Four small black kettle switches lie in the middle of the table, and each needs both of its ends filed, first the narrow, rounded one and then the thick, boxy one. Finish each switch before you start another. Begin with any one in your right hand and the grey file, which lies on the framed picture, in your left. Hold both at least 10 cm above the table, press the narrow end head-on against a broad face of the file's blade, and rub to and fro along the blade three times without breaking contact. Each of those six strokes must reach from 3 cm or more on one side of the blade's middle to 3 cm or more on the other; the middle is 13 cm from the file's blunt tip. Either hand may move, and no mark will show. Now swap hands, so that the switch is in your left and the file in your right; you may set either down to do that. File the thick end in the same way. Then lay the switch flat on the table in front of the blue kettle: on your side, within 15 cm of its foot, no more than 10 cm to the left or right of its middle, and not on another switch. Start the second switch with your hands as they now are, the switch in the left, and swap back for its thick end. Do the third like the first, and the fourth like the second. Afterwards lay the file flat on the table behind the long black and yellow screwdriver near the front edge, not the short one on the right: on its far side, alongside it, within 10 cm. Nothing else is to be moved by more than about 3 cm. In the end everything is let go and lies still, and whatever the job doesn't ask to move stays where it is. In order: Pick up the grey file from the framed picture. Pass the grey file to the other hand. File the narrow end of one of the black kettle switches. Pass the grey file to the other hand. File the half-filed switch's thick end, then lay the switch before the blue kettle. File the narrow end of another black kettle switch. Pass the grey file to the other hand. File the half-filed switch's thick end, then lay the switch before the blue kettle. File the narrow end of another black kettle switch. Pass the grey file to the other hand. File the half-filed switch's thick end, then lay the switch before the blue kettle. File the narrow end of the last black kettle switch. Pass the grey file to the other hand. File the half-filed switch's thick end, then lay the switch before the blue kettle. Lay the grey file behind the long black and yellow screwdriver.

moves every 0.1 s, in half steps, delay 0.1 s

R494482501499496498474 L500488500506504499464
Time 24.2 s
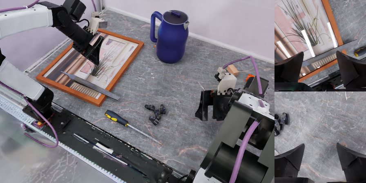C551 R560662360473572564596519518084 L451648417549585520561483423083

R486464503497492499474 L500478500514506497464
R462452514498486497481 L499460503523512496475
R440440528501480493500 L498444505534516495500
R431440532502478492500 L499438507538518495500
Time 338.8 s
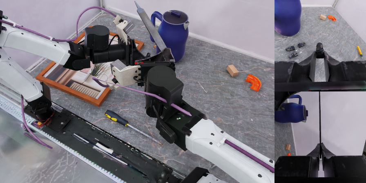C551 R514596369498499600500400499004 L505629399591517537541468415018

R498526497 L505398513558504456490
R498516497 L508404510549504461490
R498520497 L510412506544502464490
R496526497494500494497 L509428504538500470490
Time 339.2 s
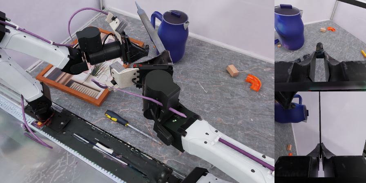C551 R514597369500497600502400497004 L504621401593496537536482409018

R495528498493498492496 L508438502536500473490
R495528498493498492497 L507444501533500477490
R495522498494498494497 L509448500527500478490
R497512499 L508448498527500478490
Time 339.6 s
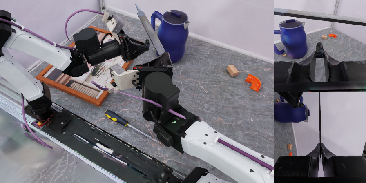C551 R513599369500498600500400498004 L504617402592485537536491407018

R498504501 L507452496528498480490
L507458496523500483490
L506464494517500486490
L507468496511500487490
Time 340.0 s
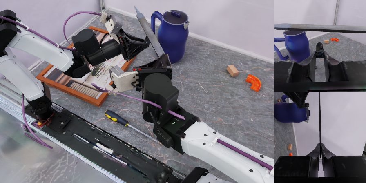C551 R513600369499498600500400498004 L504614403590477536537498407018

L508474493508502489490
L507478496506502490490
L507480496506502490490
L507482496505502493490
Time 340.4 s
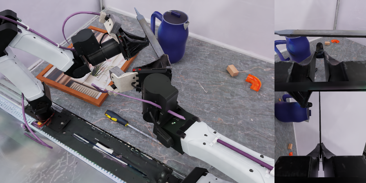C551 R513600369499499600499400499004 L504613403590475536537500407018

L506482494503502494490
L504482495503502494490
L504486495
L505490497
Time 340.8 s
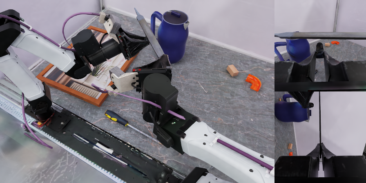C551 R513600369499500600499400500004 L505611403589472536537500407018

L503494498
L503494498
L503494501
L503494501
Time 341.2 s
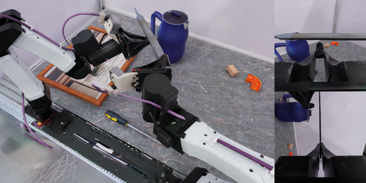C551 R513600369499500600498400500004 L505611402589471535537500407018

L501496502
hold
hold
hold
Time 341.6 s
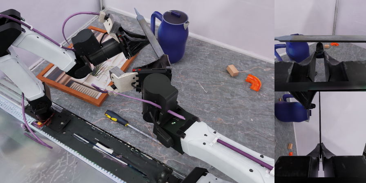C551 R513600369499500600498400500004 L505610402589470535536500407018

hold
L497496499
L496490497
L493476495
L489462492
L487462493
L491474496
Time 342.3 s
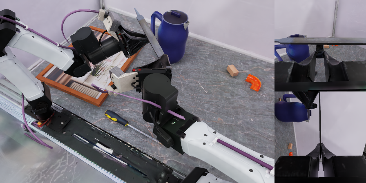C551 R513600369499499600499400499004 L505607402589471534536500407018

L495490498
L497492499
L497492499
L495490498
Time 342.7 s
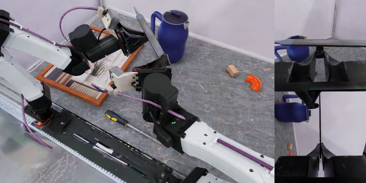C551 R513600369499499600499400499004 L504606402589471534536500407018

L495490498
L495490498
L495490498
L497494499
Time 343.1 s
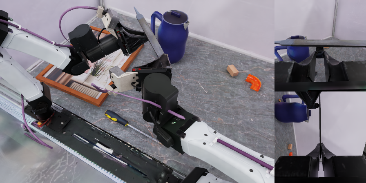C551 R513600369499499600499400499004 L504606401590472534536500407018

L497494499
L499494498
L500494500
L500494500
L498494501
L498494501
L498494501
L498494501
L498494501
L498494501
L498494501
L498494501
L498494501
L498496501
L498496501
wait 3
L498496501505498502490
L498494501511498503490
L506492478514502504490
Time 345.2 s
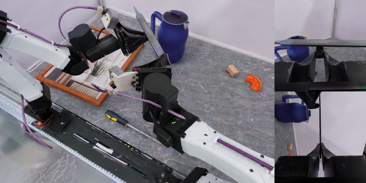C551 R513599369499499600499400499004 L504606401590471534536501407018

R500504500 L514492456515508506490
R502506499 L521494427512518505490
R502506499 L527496408508526502490
R500506500 L523498421504524503490
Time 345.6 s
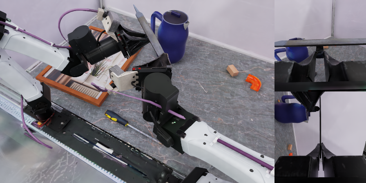C551 R513599369499498600500400498004 L505605396591471530534507406018

R500508500 L522500417501526502490
R500508500 L521500410501528502490
R500508500 L518500417501528502490
R499508498 L515498416493530499490
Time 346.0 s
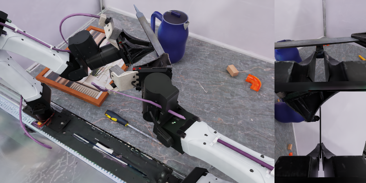C551 R513599369500498600500400498004 L508605384594472521524507403018

R500506500 L513496420485532497490
R500506500 L509496442475526496490
R500506500 L506494469469520494490
R497504499 L500494516475506496490
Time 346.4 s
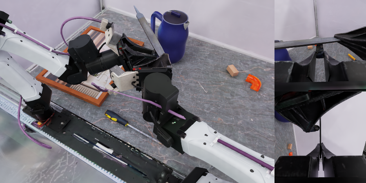C551 R513599369500499600499400499004 L509605377595472514515502401018

R498504501 L493494550482494496490
L494494551489492497490
L487494571491484496490
L485492579494480497490
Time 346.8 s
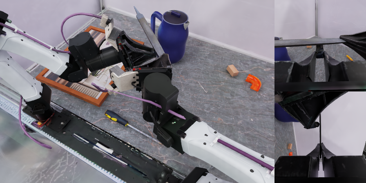C551 R513599369500499600499400499004 L509606381595473516516496401018

L484492575494480497490
L479492582495476496490
L476492584495476496490
L476494577495478496490
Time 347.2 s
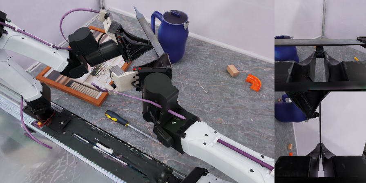C551 R513599369500499600499400499004 L507605391593472525525496403018

L473494579502474499490
R502504499 L473496575510472501490
R502504499 L482496554517476506490
R502504499 L490496531525482509490
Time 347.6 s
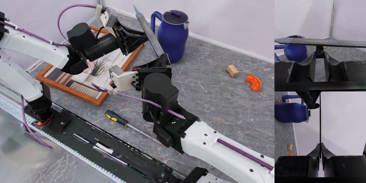C551 R513599369499498600500400498004 L503605401590472534535498406018

L507498484520496507490
R502504499 L519498453515508506490
R502504499 L519498451508510502490
L525498429505520502490
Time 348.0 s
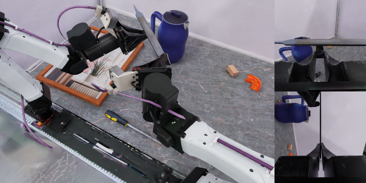C551 R513599369499498600500400498004 L503605401589471535538506408018

L526498419503524501490
L525498422503524501490
L523496414503528501490
L523496410502530499490
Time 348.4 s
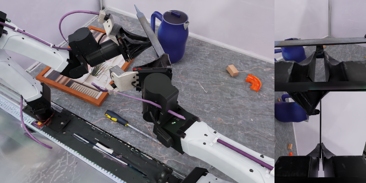C551 R513600369500499600500400499004 L506605392592472528531507405018

L519496414502528499490
L518494408496532497490
L516492404488534495490
L511492425478532494490
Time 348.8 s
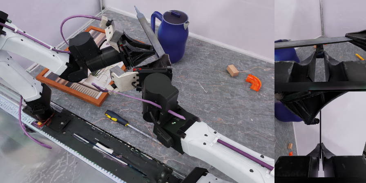C551 R513600369500499600499400499004 L509606382594473519522507403018

L508490448470528491490
L501490502475512491490
L495490537480500493490
L495490537487498493490
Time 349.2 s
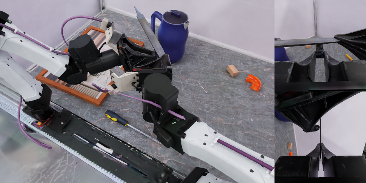C551 R513600369500499600499400499004 L509606377595473514514498401018

L490490560490488494490
L485490577493480495490
L485490577493480495490
L479490585494476494490
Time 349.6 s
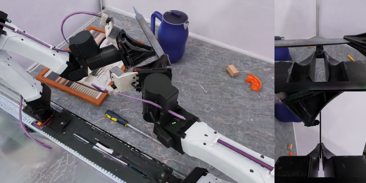C551 R513600369499499600499400499004 L508606384595473518518495402018

L476490589494474494490
L476490580494476494490
L471490584501472497490
L470492585506470499490
